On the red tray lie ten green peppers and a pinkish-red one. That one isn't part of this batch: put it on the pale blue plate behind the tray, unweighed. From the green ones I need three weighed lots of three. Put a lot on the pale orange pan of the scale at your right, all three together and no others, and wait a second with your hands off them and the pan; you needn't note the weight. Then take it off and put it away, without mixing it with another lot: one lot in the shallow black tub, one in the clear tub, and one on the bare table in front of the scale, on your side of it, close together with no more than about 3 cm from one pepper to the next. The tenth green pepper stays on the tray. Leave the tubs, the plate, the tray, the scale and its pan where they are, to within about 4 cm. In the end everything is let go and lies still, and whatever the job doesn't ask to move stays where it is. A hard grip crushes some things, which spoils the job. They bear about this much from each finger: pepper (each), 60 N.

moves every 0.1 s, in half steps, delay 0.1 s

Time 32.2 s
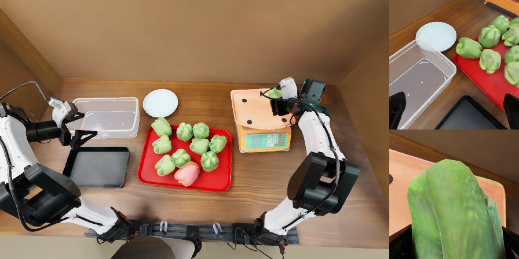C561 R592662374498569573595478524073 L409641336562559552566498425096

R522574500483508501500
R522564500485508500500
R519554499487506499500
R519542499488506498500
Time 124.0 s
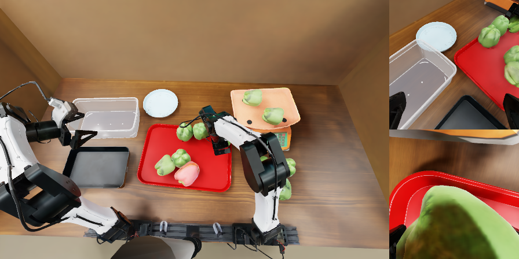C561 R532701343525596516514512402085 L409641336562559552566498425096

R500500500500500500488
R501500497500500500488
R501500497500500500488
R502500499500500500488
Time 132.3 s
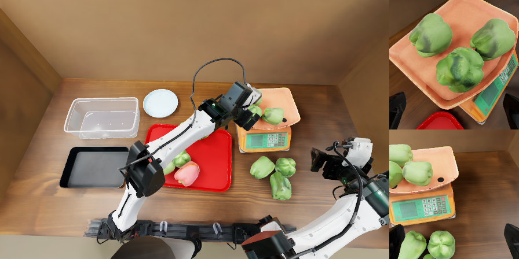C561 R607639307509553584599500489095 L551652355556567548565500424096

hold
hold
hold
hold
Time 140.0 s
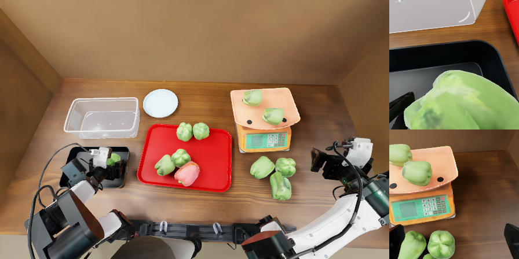C561 R607639306510554584599500488095 L412699323517566573598496482079

L477506518502500506500
L476504515500500506500
L475500513501498508504
L476500510501498508500
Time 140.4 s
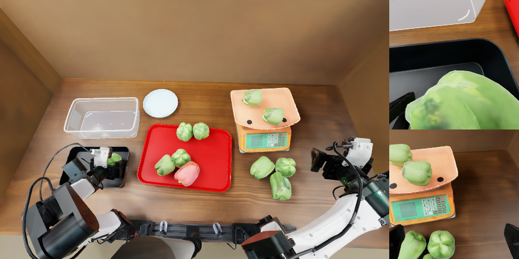C561 R607639306510554584599500488095 L412699324519565574598495480077

L476500510501498508500
L478500509501498508504
L478498509500496506500
L480498509500496506500
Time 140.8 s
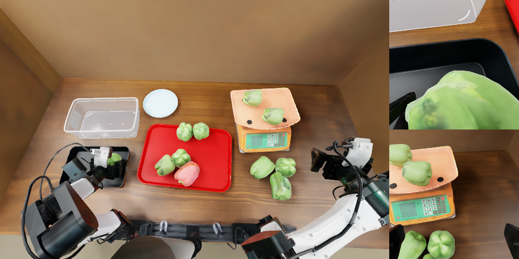C561 R607639306510554584599500488095 L412700324519565574598495480076

L480498509500496506500
L482498508500496506500
L483496505500498506504
L484496504
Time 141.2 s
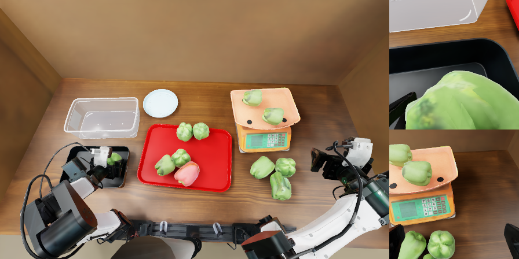C561 R607639306510554584599500488095 L412700325518565574598496480074

L484496504
L486496504
L490496502
L494496502501498502504
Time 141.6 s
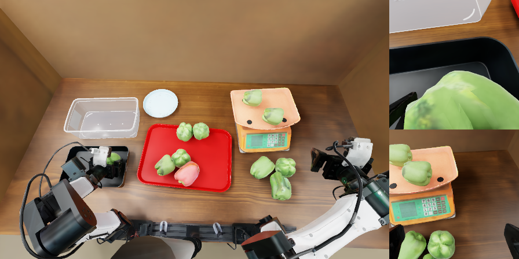C561 R607639306510554584599500488095 L410700325516566574598498480073

L499494503
L499494503
L501494502
L501494502
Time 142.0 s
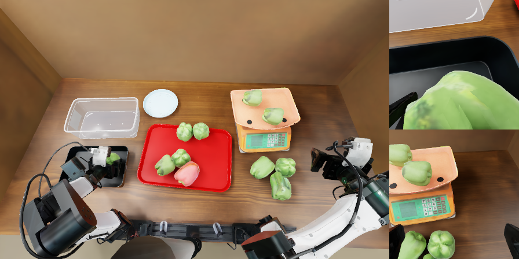C561 R607639306510554584599500488095 L410700325515566574598498481073

L501494502
L501494502
L501496502
L501496502
L503496501
L503496501
L503496501
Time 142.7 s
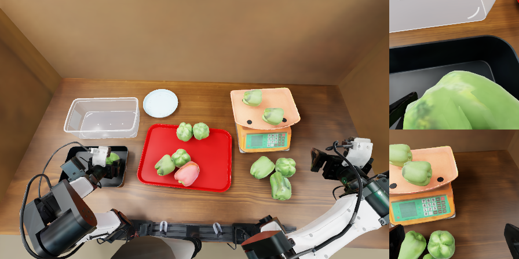C561 R607639306510554584599500488095 L409700325514566573598499482073

L503496503
L505496502
L505496502503502497523
L505496502503502497523
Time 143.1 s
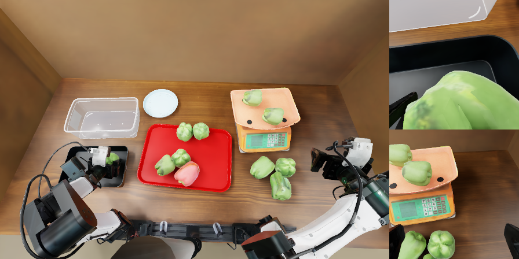C561 R607639306510554584599500488095 L409700325514566573598499482081

L505498502503502497514
L505498502
hold
hold
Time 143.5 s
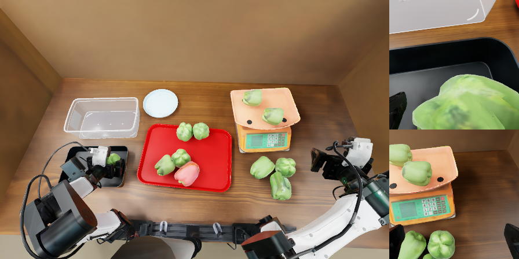C561 R607639306510554584599500488095 L410700325515566574598498481095

L502478499505500502500
L503456497510500504500
L503418497518500507500
L502396499525500509500
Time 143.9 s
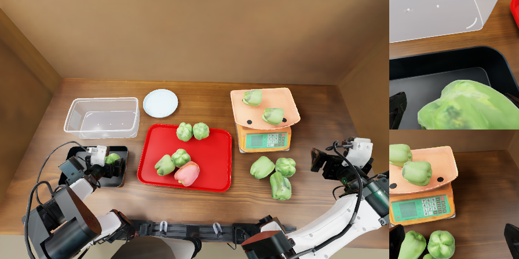C561 R607639306510554584599500488095 L410693325514562577598501481095

L512366497533506510500
L522346495536512513500
L554342499537518510500
L578348506538520508500
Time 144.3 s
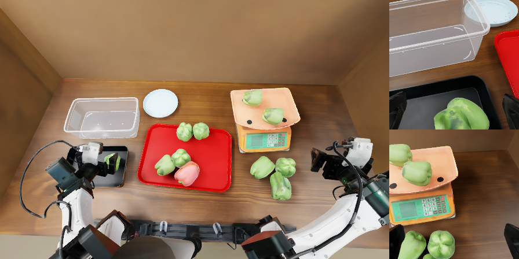C561 R607639306510554584599500488095 L412669324512547588597513480095

L617384514529522496500
L643416520520522485500
L650452526508518479500
L641472531501508476500
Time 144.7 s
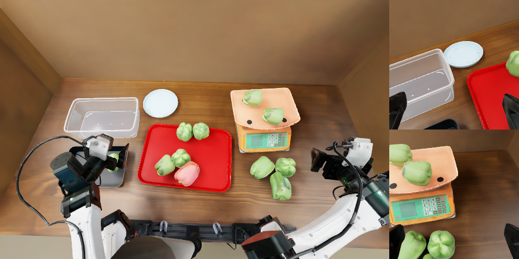C561 R607639306510554584599500488095 L437649327531529591591519463095

L637488536492502477500
L631494538490496481500
L627494544489494485500
L624486547495492487500
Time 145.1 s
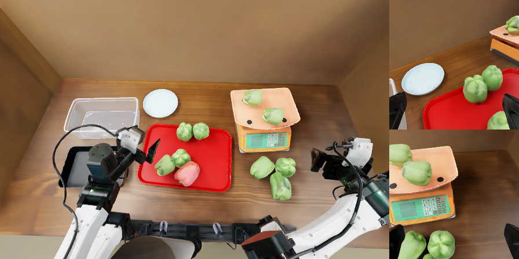C561 R607639306510554584599500488095 L467645330549526584585509448095

L626480547498494490500
L632480546499496492500
L638478544500498494500
L643476541500502494500
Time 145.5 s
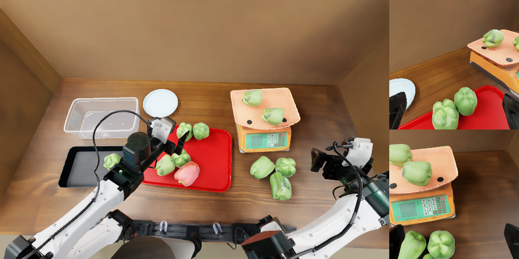C561 R607639306510554584599500488095 L493642337556523580581504442095

L647478540498504496500
L651478538499508498500
L655478537499510498500
L657478533502512499500
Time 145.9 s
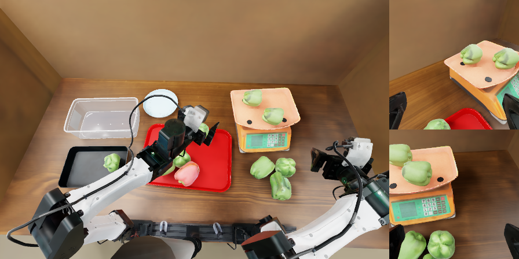C561 R607639306510554584599500488095 L519637343563522574576502435095

L661486532500514500500
L665500530499514503500
L653520529497514503500
L644536522496516506500
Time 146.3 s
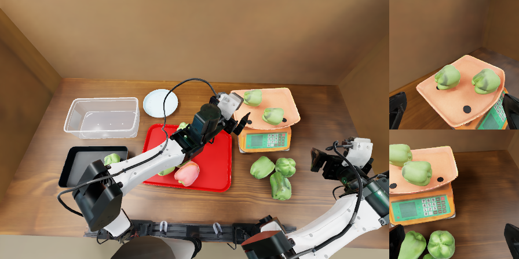C561 R607639306510554584599500488095 L546632349570519568569501428095

L624558517495514509500
L612572509493516509500
L597584503491516510500
L586588498491516510500
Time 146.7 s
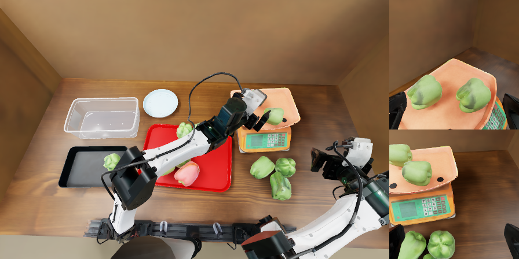C561 R607639306510554584599500488095 L563640354575523562564501423095

L570580492493514509500
L560574488493512509500
L541556485495510509500
L529540486498506505500
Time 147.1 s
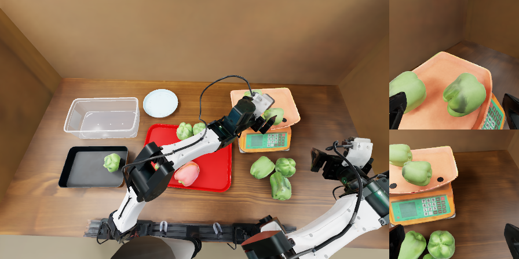C561 R607639306510554584599500488095 L571648354578526557559500419095

L521530487498504505500
L519528488
L518528490
L518532490499500507500
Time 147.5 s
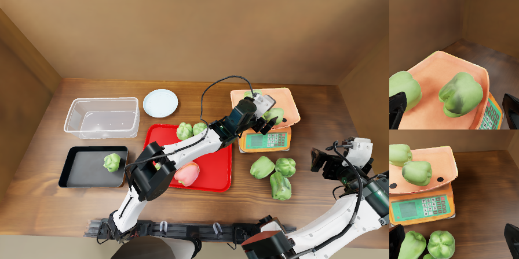C561 R607639306510554584599500488095 L571648354579526556558499418095

L513530490499500507500
L508522494
L500508500
L496500506
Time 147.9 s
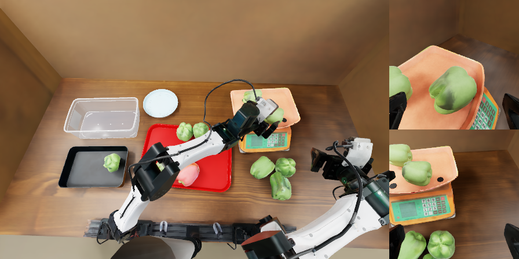C561 R607639306510554584599500488095 L574652352579529554556499417095

L496498506
L496498506
L497498503
hold
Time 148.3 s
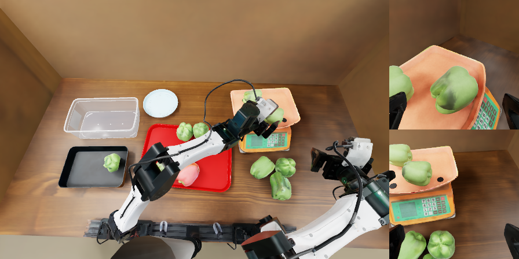C561 R607639306510554584599500488095 L573652352578529555557500418095

hold
hold
L513508510
L527518517
L534530523
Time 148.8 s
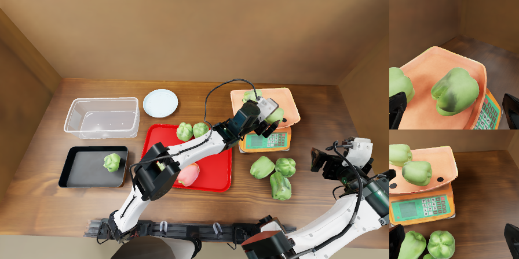C561 R607639306510554584599500488095 L575651354579528555557500418095

L533542521
L532542519
L532536519
L532532519
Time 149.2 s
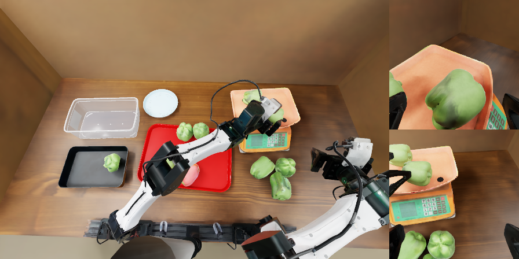C561 R607639306510554584599500488095 L581658358578529555558500418095

L531532517
L528532514
L525532513
L524526510
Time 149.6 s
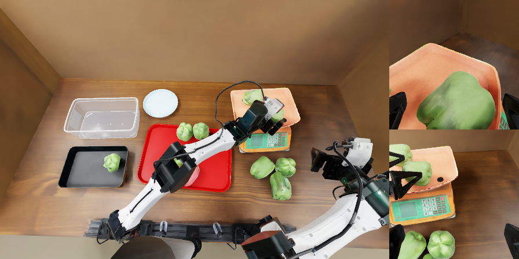C561 R607639306510554584599500488095 L585663361578529555558500418095

L521522508
L518520506
L515520505
L515522505
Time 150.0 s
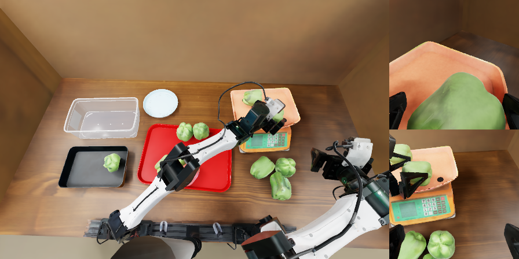C561 R607639306510554584599500488095 L588666363578529555558500418095

L515522505
L511518500
L507512497
L505508496
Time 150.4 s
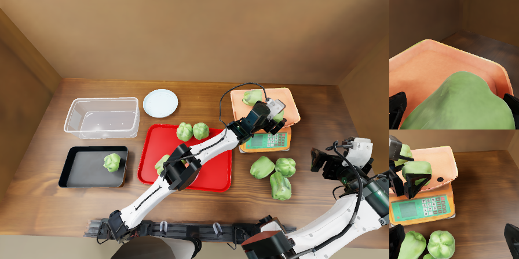C561 R607639306510554584599500488095 L589668364578529555558500418095

L505504496
L505506496
L505506496
L505506496
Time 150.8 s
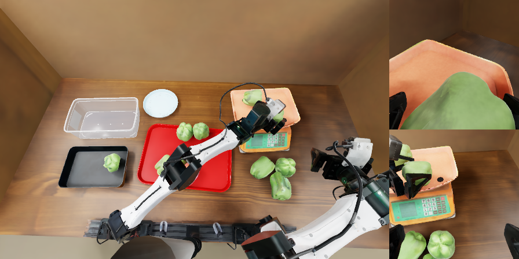C561 R607639306510554584599500488095 L589668364578529555558500418095

L502508495
L503506497
L503504497
hold
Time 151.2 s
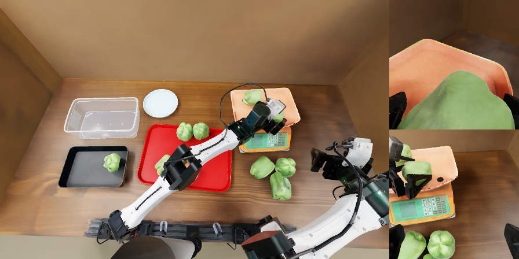C561 R607639306510554584599500488095 L589669364578529555558500418095

hold
hold
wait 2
L500498500499500498494
L500498500499500498494
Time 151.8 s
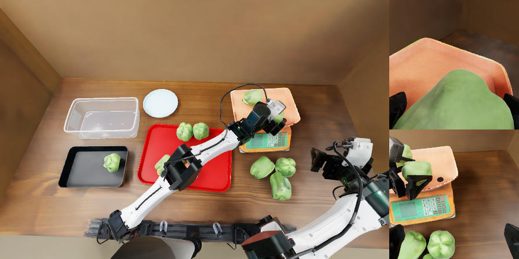C561 R607639306510554584599500488095 L590669363578529555557500418093

L500500500500500500488
L500500500500500500488
L500500500500500500488
L500498500500500500488
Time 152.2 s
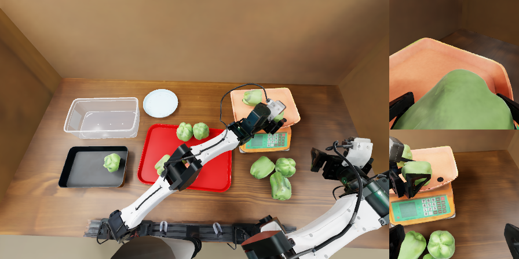C561 R607639306510554584599500488095 L590669363578529555557500418077

L498498501500500500488
L498500501500500500488
L498500501500500500488
L498500501500500500494
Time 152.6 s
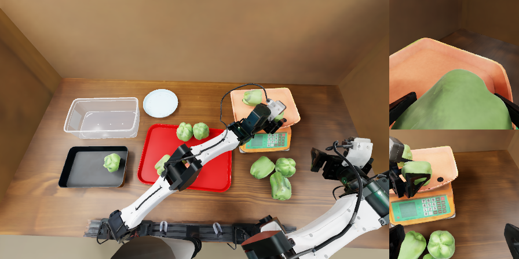C561 R607639306510554584599500488095 L590669363578529555557500418075

L498498501500500500494
L496478502503500497494
L494458500504500494504
L493420499507498491500
L488380498512498486500
L472338495513492484500
L456298488516486482500
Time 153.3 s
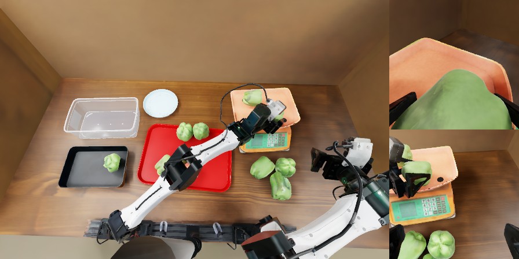C561 R607639306510554584599500488095 L589668363578530555558501418075

L439290484517484480500
L431304481517484480500
L423352478513484486500
L419398478509486492500
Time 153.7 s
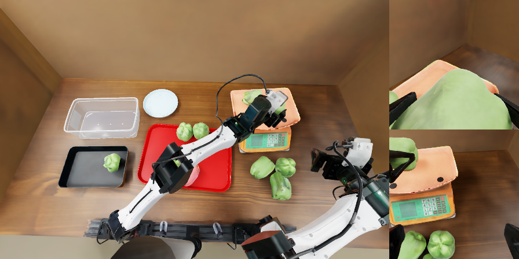C561 R607639306510554584599500488095 L581647361576522562563502422075

L405434475505484496500
L391444474505484496500
L368446471505480496500
L352442469507478495500
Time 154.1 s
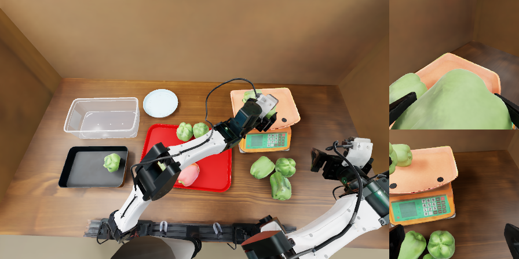C561 R607639306510554584599500488095 L568649354571526565567504425075

L328446469504474494500
L312454471504472494500
L302466469504470494500
L303474466505472496500
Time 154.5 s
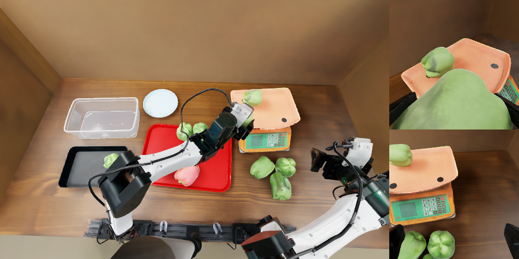C561 R607639306510554584599500488095 L541649347563528572574505433075

L306480463503472497500
L308484462504474494500
L311488458505474496500
L313494458502474499500
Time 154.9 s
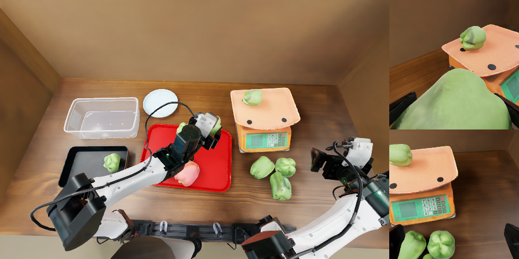C561 R607639306510554584599500488095 L510651340553530579582505443075

L316498454500476500500
L317502453501480502500
L323506451500482504500
L333510449500486506500
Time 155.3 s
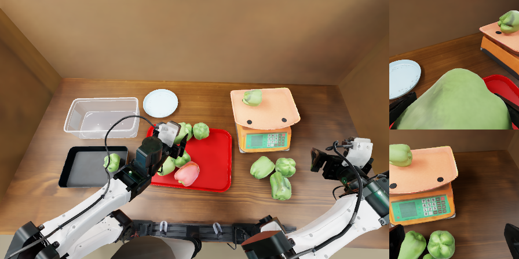C561 R607639306510554584599500488095 L478654333538535586590506458075

L340512446501490508500
L345514446502494510500
L352516443503498512500
L361518444502504514500
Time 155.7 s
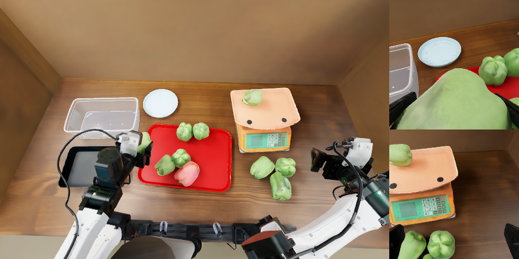C561 R607639306510554584599500488095 L444657326520541589597508475075

L371518442503510516500
L381514444501516519500
L386510451504520520500
L380500462508522525500
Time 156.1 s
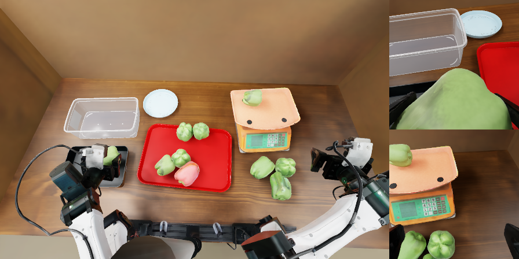C561 R607639306510554584599500488095 L416667314509553585599505487075

L389524473508520523500
L400556479501516519500
L448578485496514510500
L481578491494510507500
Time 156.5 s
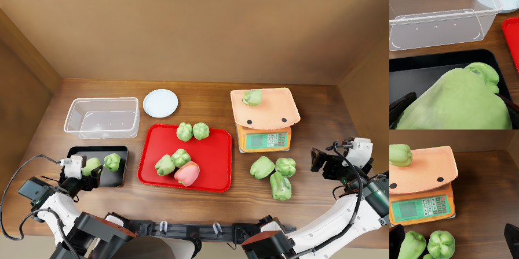C561 R607639306510554584599500488095 L399680309511559580599502485075

L500566496494508502500
L513572490491504493500
L508560494491502493500
L502548499493502494500
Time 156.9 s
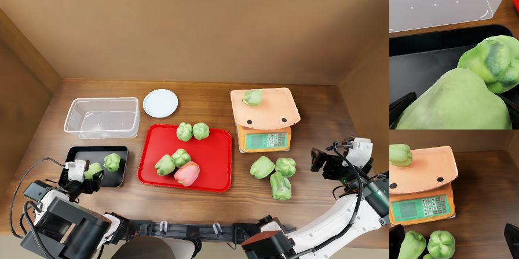C561 R607639306510554584599500488095 L397691309512563576599501483075

L502534499495502493500
L504526500498504494500
L505512502
L504508500
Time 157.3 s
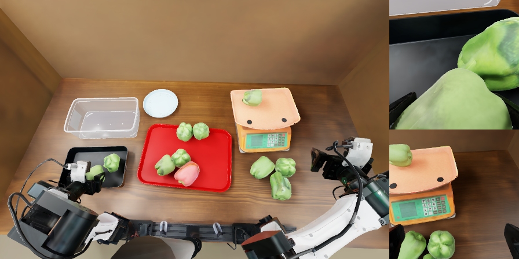C561 R607639306510554584599500488095 L396695309515564575598497483075

L506508498
L506508498
L506508498
L506508498
L506508498
L505508496
